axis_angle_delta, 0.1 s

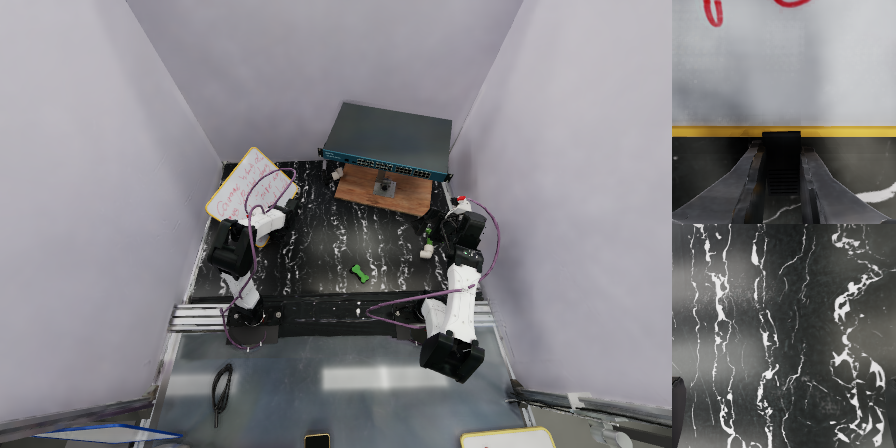R 263 -308 209, 85 21 -48, -1 -91 -42, 90. L 321 271 30, 27 62 -74, 92 -38 2, 13. Camera -157 6 965, 49 0 -87, -1 -100 -1

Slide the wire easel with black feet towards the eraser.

right position: 0.0 0.0 0.0
left position: -0.7 -0.6 -0.6; rotation: -0.68 0.64 -0.35 3.5; gripper: 3.1
